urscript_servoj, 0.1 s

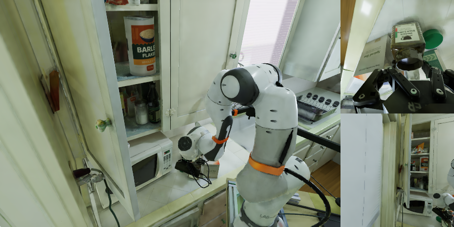R joints -56 16 12 -148 -94 149 149, 274 -334 118, -14 -52 -84, 97 -26 0, 61. Camera 234 466 940, 21 -83 -51, -97 -24 0
servoj([-0.9856, 0.2764, 0.2138, -2.5860, -1.6472, 2.6082, 2.6074])
rq_move(72)

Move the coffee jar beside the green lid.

servoj([-0.9869, 0.2733, 0.2107, -2.5886, -1.6426, 2.6188, 2.6008])
rq_move(40)
